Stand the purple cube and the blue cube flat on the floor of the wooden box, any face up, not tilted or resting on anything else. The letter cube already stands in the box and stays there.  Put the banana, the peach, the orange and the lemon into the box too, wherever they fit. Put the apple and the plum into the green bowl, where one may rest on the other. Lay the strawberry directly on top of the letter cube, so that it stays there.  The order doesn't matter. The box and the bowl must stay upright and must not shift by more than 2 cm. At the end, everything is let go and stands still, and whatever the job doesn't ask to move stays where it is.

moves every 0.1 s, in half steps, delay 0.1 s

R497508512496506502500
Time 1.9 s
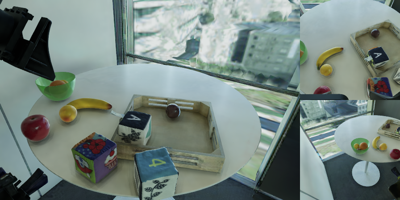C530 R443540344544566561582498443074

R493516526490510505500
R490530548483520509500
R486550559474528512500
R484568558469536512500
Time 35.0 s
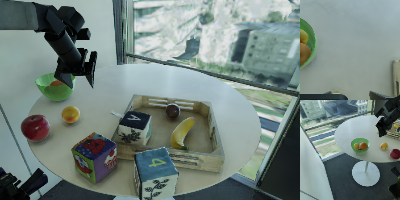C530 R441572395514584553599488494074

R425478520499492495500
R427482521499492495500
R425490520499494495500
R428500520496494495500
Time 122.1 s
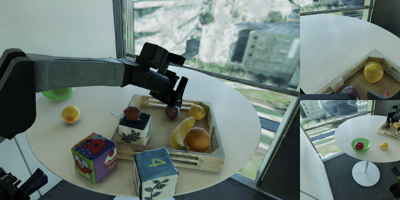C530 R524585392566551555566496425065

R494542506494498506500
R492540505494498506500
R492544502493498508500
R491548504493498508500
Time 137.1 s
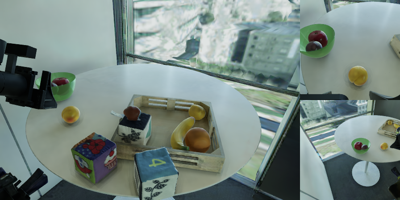C530 R423574368529552580595496469074

R512508491508502498500
R511510490508502498500
R509512489505500499500
R506510494
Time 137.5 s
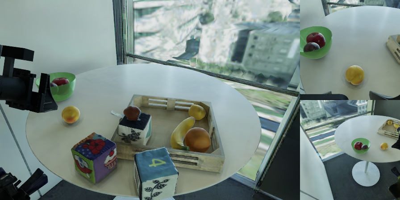C530 R424575366531549582594496467074

R504510500
R502510501
R502512501
R500514500
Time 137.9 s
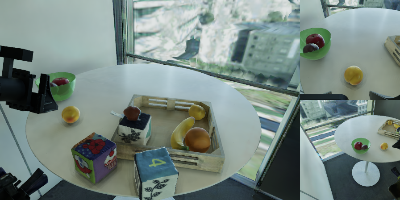C530 R425574365531547583594497466074

R500514500
R500514500
R500512500
R500510500
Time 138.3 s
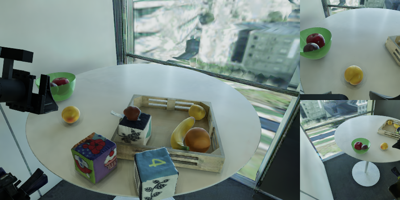C530 R425574365531547583594497467074

R499510502
R500510500
R500508500
R500504500
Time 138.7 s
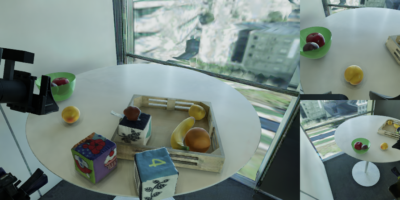C530 R425575365530547583594497467074

hold
hold
R512508523503502499500
R522518548507504497500
R534524572511504497500
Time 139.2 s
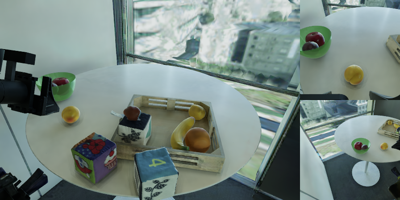C530 R425578366530548582594497467074

R543512584517504494500
R547484593526506492500
R538460581528504491500
R526466565523502493500
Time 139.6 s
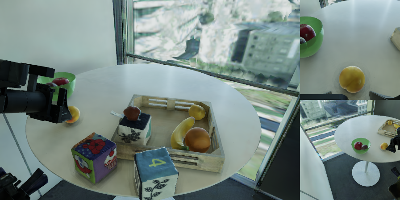C530 R430588375531549581594496466074

R520480545515502495500
R516500535507502497500
R514508527
R512500523503502499500
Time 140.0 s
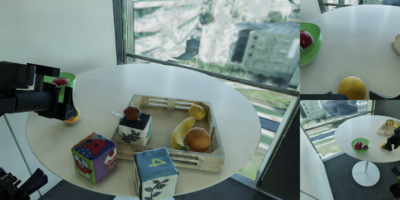C530 R432590379532546583594497466074

R512492523
R510486522505502499500
R511490521
R510494518503502499500
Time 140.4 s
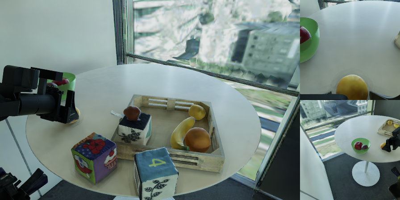C530 R432593380532548582594497466074

R510496518
R509494517503502499500
R509488517
R509482517
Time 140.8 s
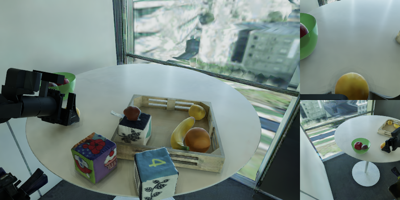C530 R432596380532549581594496466074

R509478520
R509478520
R507482516
R505490508
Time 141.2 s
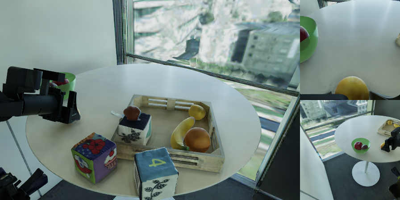C530 R433594382532547582594497466074

hold
hold
R501502498497500501466
R501502498497500501466
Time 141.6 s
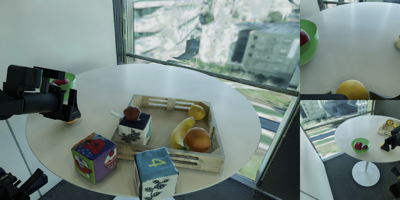C530 R433593383532546583594497465067

R501504498497500501479
R499504497497500501483
R498506496497500501484
R499504497497500501484
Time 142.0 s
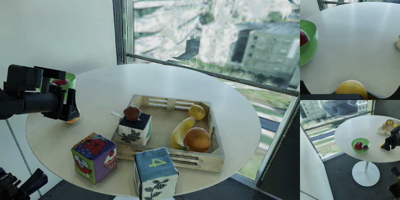C530 R433593383532547582594497465056

hold
hold
R499502497
hold
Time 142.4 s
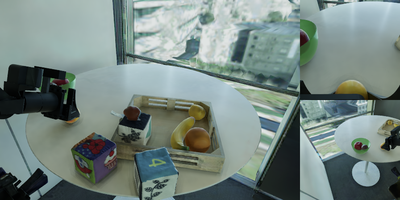C530 R433593383532547582594497465056

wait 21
R499486497503500499490
R499470497508500498490
R499426497517500494490
R499384502531500491490
R503362507538500488490
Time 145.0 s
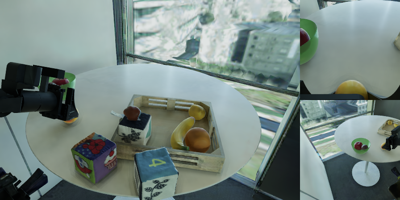C530 R433590381532548582594496465056

R504360512540500487490
R523384512532504489490
R539402512527506490490
R565424516520510493490
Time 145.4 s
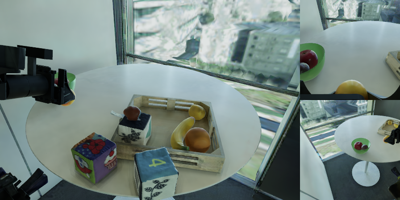C530 R434574381535535587593497464056

R581430521515512495490
R589442527512512496490
R589464530508510498490
R581488528502508501490
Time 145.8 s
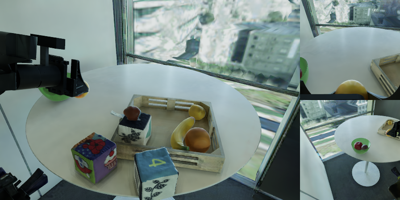C530 R448566381545531584589497454056

R580500522498506503490
R582494523499506502490
R582486526500506500490
R586484528503508499490
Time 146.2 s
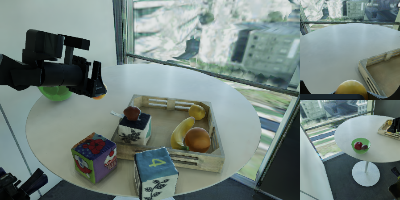C530 R462568382550537578585498447056

R586486528503508499490
R584490527503508499490
R587494526501508498490
R588492525504508498490
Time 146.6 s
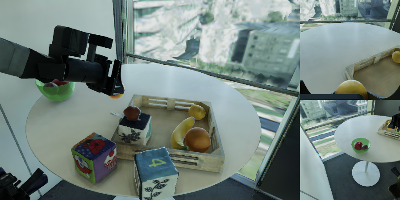C530 R476568384555540573580498441056

R588492525504510498490
R591492524504510498490
R592492525504510498490
R593494523505512496490
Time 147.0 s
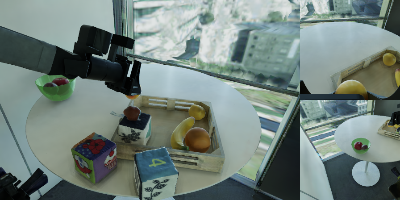C530 R490569385559542568576498435056

R593496521505512496490
R594498519505514496490
R594498522505514496490
R595496520506514494490
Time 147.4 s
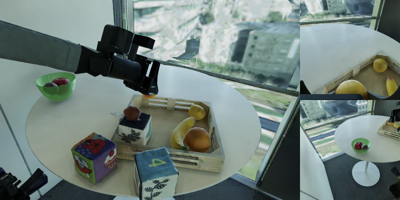C530 R504569387564543564571497430056

R594498519507514492490
R593508516509514493490
R592518518508516495490
R577544516504512498490
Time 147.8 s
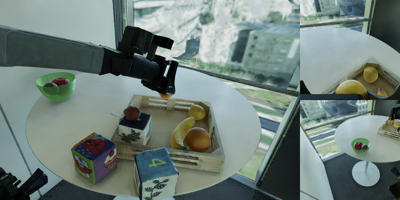C530 R518569389570541559566496425056

R559562514502510501490
R533554511
R520554514501502503490
R514542515502500501490
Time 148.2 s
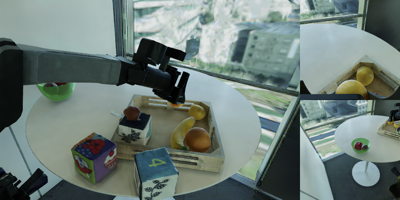C530 R526579389571545554562496421056

R515532518
R515528518507500497490
R513526517507500497490
R515526518507500497490
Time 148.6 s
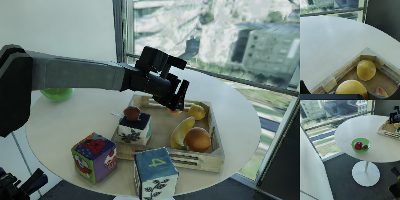C530 R526585389570549552562496421056

R515522518505500496490
R515512518508500495490
R515506518509500493490
R515506518509500493490
